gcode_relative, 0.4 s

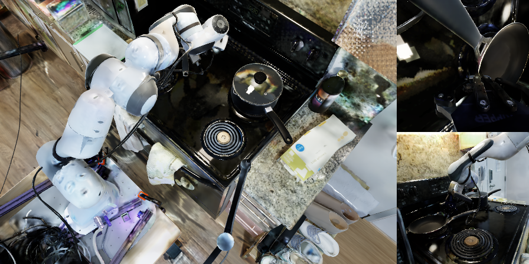R 758 180 97, 15 50 -85, 23 82 52, 4. Camera 73 -473 1190, 31 28 -91, 68 -73 0

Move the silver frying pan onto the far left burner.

G91 G1 X0.0 Y0.0 Z0.0 A0.0 B0.0 C0.0 S36.9
